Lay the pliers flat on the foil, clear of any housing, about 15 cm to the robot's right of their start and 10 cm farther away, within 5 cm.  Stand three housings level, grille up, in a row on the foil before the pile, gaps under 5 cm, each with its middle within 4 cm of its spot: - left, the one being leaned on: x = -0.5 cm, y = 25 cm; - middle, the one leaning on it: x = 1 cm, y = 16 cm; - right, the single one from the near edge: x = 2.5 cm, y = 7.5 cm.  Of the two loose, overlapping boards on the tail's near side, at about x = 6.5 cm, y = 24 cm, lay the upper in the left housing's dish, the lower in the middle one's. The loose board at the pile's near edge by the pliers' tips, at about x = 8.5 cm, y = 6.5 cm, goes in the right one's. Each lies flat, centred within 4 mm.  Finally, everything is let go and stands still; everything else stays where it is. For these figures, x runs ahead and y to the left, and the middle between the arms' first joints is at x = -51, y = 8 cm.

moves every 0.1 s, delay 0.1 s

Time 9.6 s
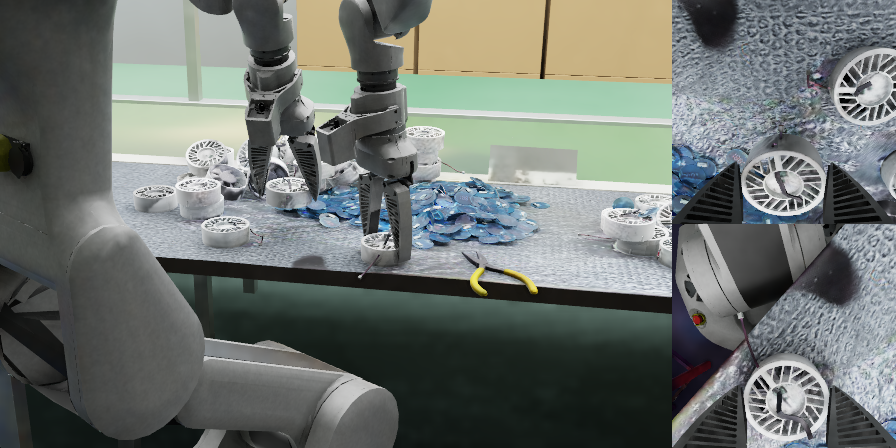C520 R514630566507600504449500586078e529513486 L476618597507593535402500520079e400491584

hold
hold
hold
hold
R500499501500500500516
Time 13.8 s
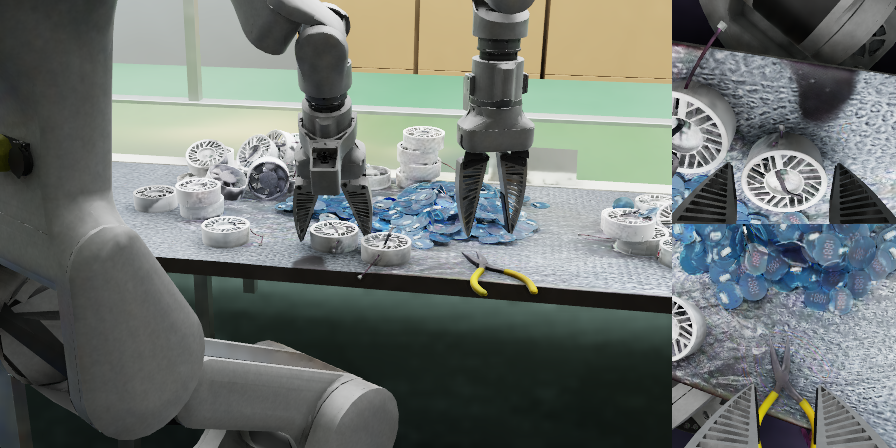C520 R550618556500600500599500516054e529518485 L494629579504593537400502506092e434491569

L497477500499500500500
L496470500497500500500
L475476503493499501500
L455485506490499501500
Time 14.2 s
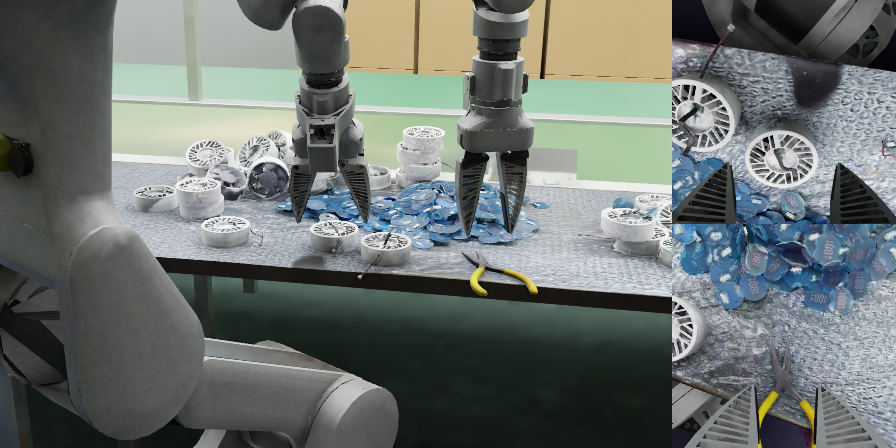C520 R549618556500600500599500516054e529518485 L492621579504594534400502506092e428485571

L441493508489498501500
L440495508489498501500
L442497508489498500500
L446498509489499499500
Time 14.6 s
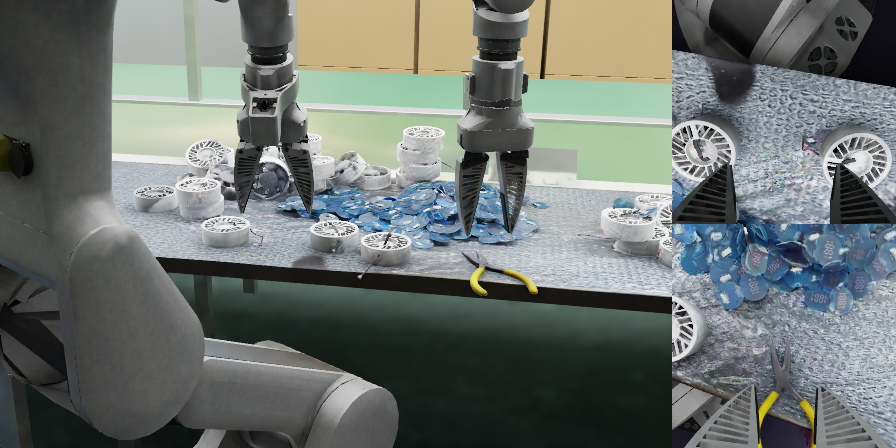C520 R549618556500600500599500516054e529518485 L469619582500598520400499504092e407479579

L460499507492499499500
L473499505495499499500
L484500503
L489500502498500500500
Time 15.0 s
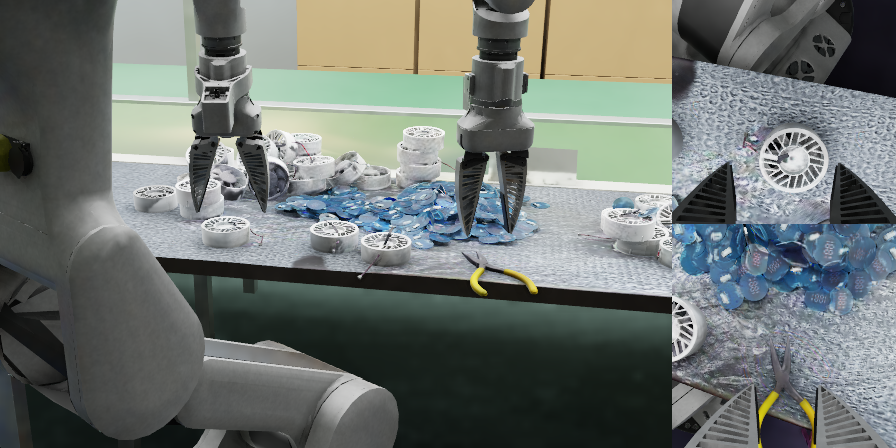C520 R549618556500600500599500516054e529518485 L453620584500600510400500502092e388479582

L495499501
L498499502
hold
hold
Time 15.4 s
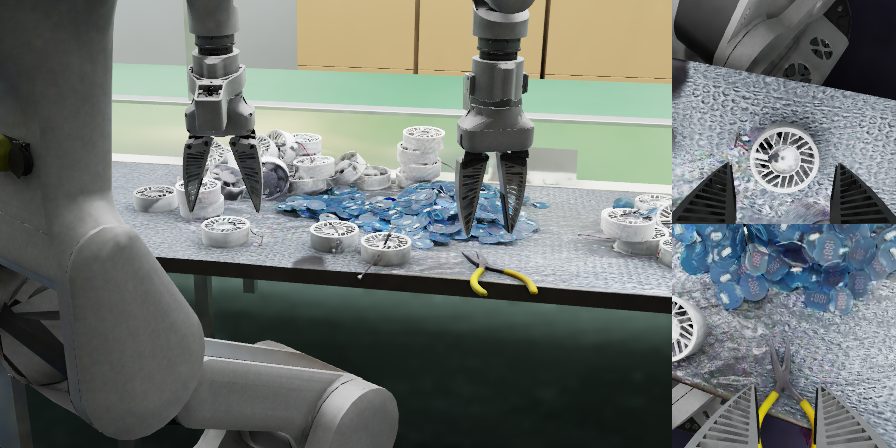C520 R549618556500600500599500516054e529519485 L451620584500600508400500502092e386479582

R499509500500499500495 L499509500
R497517500500498500495 L499518499
R497524498500498500490 L499523498
R498525498499498500490 L499521500
R498523499500498500492 L499517501
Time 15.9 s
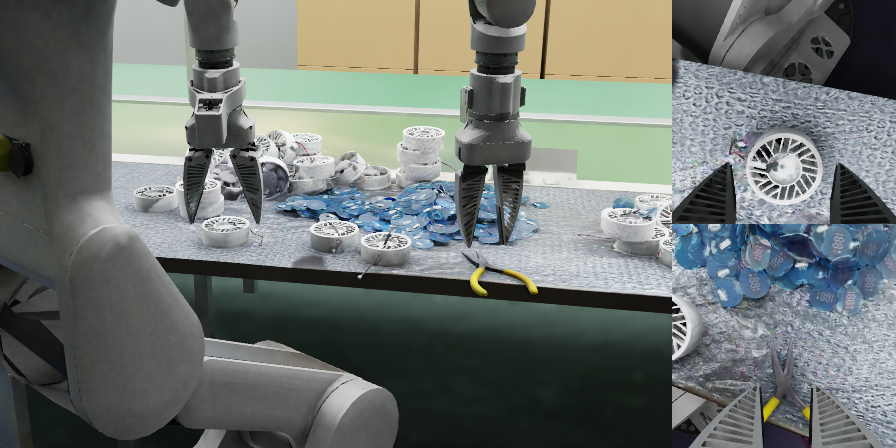C520 R549624556500600500598500518042e528521485 L451626584500600508400500502092e388482583

R499520500 L499513501
R499516500e497502502 L500507500
R500512500e497500504 L500503500
R502503505501499499495 L500502500501500500495
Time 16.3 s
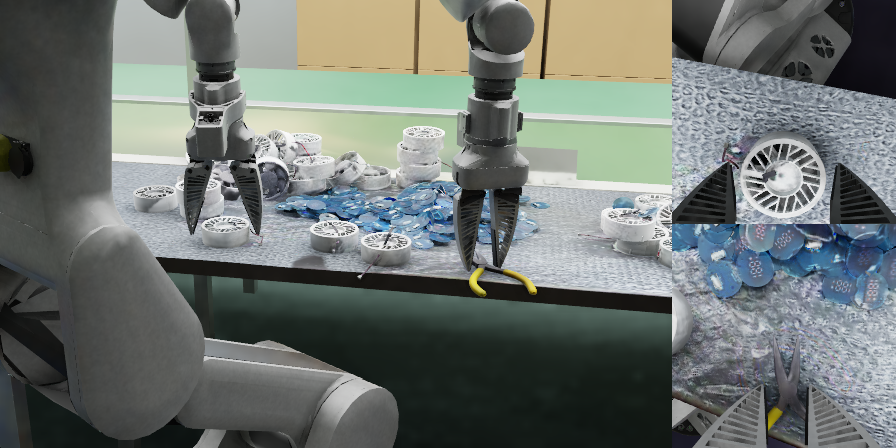C520 R548631555499600500598501519037e528524485 L451629584500600508400500502092e390484583

R501501503500499500495 L500502500501500500495
R501501502500500500490 L500502499500501500490
R501500502500500499490 L500501500500501500490
R501500502500500499490 L500501500500500500490
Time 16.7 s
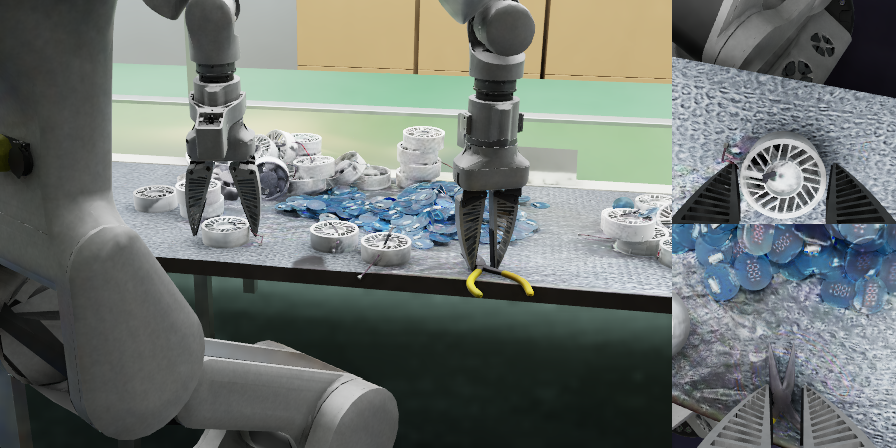C520 R548632555499600500598501520024e527524485 L451630584500600509400500502082e390484583

R499500501500500500490 L500500500500500500490
R500501500500500500490 L500500500500500500495
R500501500500500500493 L500500500500500500495
R500501500500500500494 L500500500500500500495
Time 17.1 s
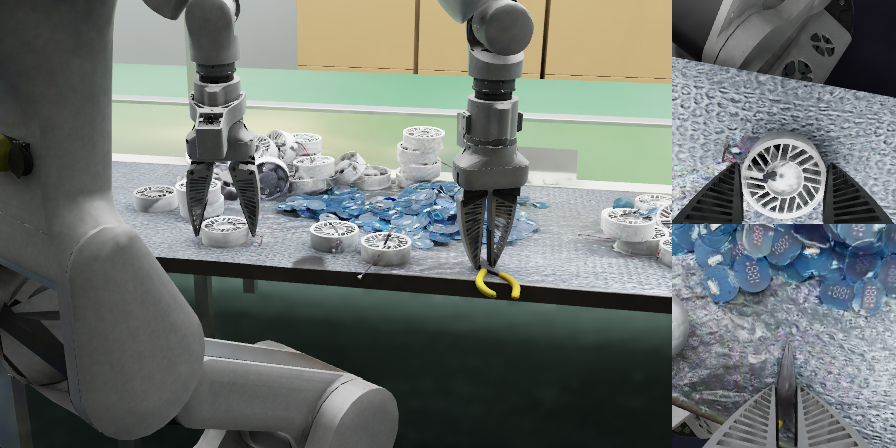C520 R548631556500600500598500520016e527524486 L451630585500600509400500503078e390484583

R501501500500500500495 L500500500500500500505
R501494500500500500505 L500494500
R500487500 L501487500
R505478499500492499500 L512485504
R511473498501484498500 L523488507
